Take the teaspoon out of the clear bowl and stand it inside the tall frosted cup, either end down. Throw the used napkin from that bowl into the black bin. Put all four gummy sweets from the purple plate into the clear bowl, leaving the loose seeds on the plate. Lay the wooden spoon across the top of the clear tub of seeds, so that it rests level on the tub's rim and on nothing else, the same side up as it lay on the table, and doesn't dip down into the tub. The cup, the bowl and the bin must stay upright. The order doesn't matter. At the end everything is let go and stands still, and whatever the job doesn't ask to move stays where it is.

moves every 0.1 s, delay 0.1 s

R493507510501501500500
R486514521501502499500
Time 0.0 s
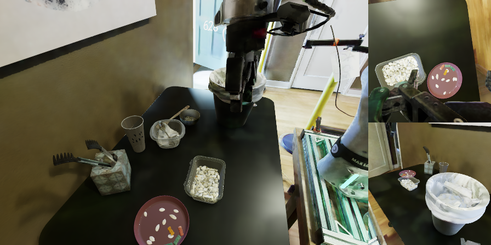C538 R529558331503595469449474418089e645475341

R480520531502503499500
R476524538503503498500
R473525540503502498494
R471523540503501498494
R470521540503501499493
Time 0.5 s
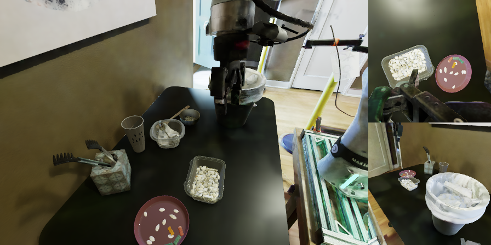C538 R523565340502596471445477420085e638474343

R470521540503501499500
R471520540503501499500
R471521540503501498500
R471521539503501498500
R470521540503501498500
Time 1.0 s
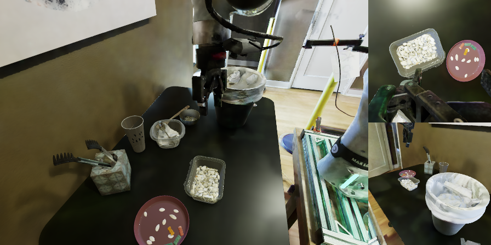C538 R515574353503596473442480421080e625474347

R470521540503501499493
R470521540503501499493
R470521540503501499494
R470522540503501499500
R470522541503501498500
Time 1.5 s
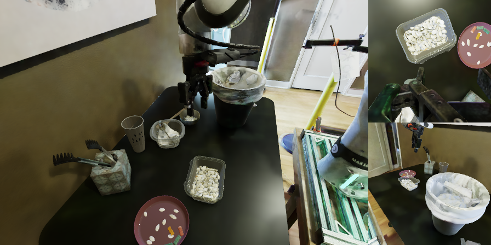C538 R506583365503597476438483423072e612477352

R470522541503501498500
R470522541503502498495
R470522541503502499495
R470523541503502499494
R470523541503502499500
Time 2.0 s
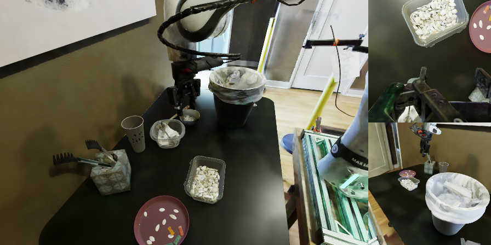C538 R497591378504598478435486425066e600482358

R470523541503501498500
R470523541503501498500
R470523541503502498500
R470523541503502498500
R470522541503502498493
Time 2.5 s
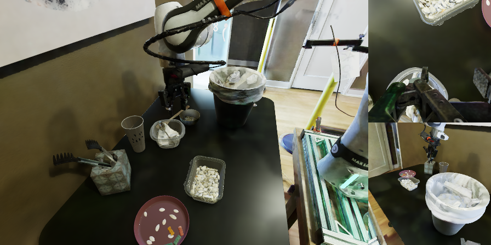C538 R488600391505598481432489427064e589489364

R471522541503502498493
R471522541503502497493
R472522541503502497500
R473522540502503497500
R473523540502503496500
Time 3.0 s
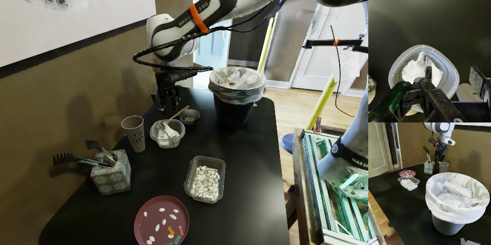C538 R479608403504599484430491429055e579498369

R473523541503503496491
R472523541503504496491
R472523540503504497494
R472524540503504497500
R479517530502503497500
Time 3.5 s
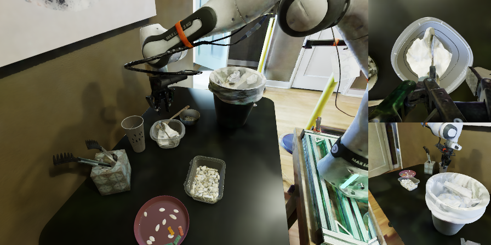C538 R470617417506599486428494431046e569514375

R482518526502503497500
R484518523503503497500
R486518522503504497500
R489513517503503497500
R492513514502503498500
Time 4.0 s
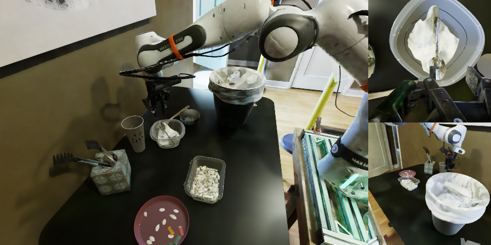C538 R464625424507599487426496433046e564528379

R495512511502502498500
R497511510502502498500
R498510509502502497500
R499508508502502497500
R499508508502502498500
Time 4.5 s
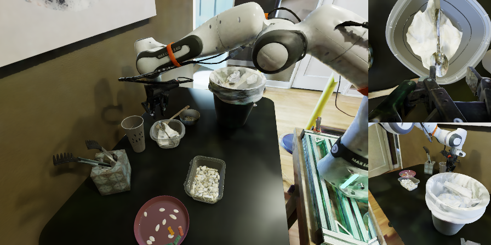C538 R462630426507599488425498434046e562536381

R499508507502502498500
R500507507502502498500
R500504507502502498500
R501502506502502498500
R502500506
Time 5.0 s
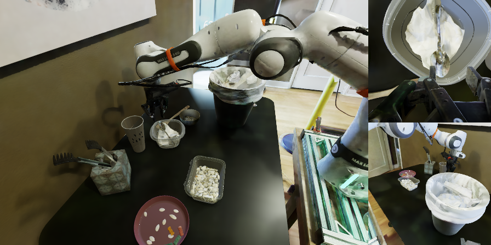C538 R461633427507599489424498435046e561540381

R502498505
R502498505
R502498505
R502499504
R501500503
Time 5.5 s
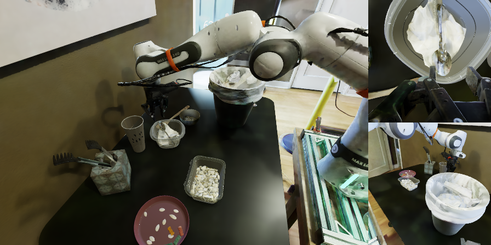C538 R462633428508599490424500435046e561541381

hold
hold
hold
hold
hold
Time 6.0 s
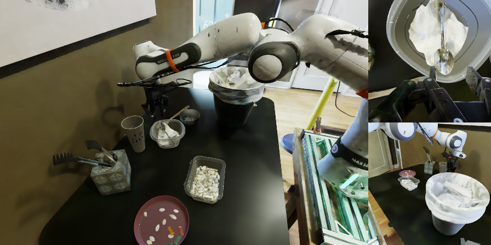C538 R462633428509599490423501436046e561543382

hold
R503509499
R504517500499499500500
R504518500
R504521499
R502520498
R500516498
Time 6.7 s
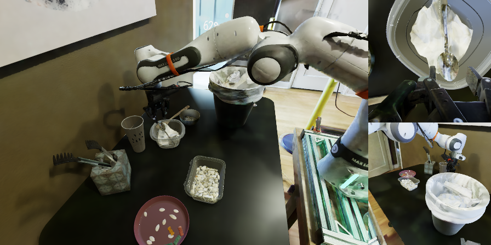C538 R463638428511599490423501436046e561545382

R500514497
R500512496
R501511496
R501511495
R501511494
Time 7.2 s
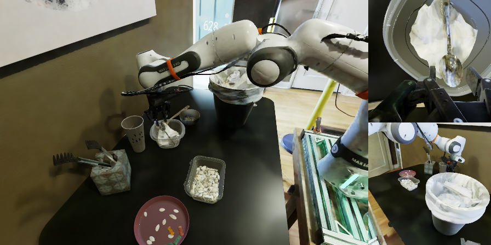C538 R464642428510599490423502436046e560546382

R501511493
R500509493
R500507494
R499504495
R499502496
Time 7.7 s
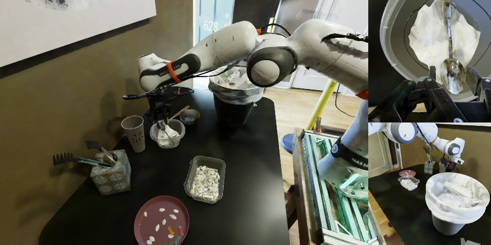C538 R465645428511599490423502436046e560546382

R499502496
R499502496
R500502495
R502500495
R503499495
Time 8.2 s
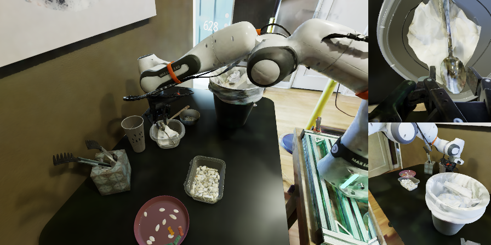C538 R464646428509599490423501436046e560546382

R503498496
R502498498
R501498500
hold
hold
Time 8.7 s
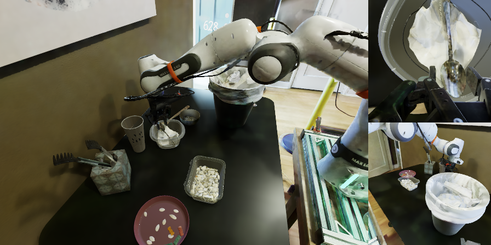C538 R465646427509599490424501435046e560543381

hold
R500500501
R500499501
R500499501500500500460
R500499501500500500460
R500499501500500500460
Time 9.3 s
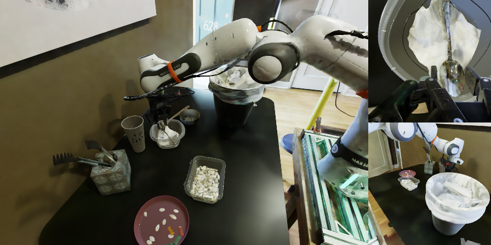C538 R464646427509599490424500435039e560543381

R500500501500500500465
R500500501500500500466
R500500501500500500466
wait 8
R499488500
R499476500
R500452499
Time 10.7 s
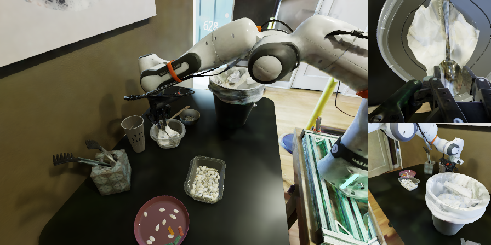C538 R464645427509599490424500435035e561542381

R502433498
R500423495501498501490
R499422492504495503490
R494431487508491506490
R490440482512488509490
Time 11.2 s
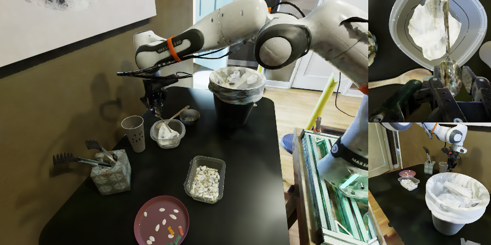C538 R461624428505600492425498434035e562533380

R485448481516485511490
R485452481517484513490
R484453480517484514490
R484453481517483515490
R482453481516483515490
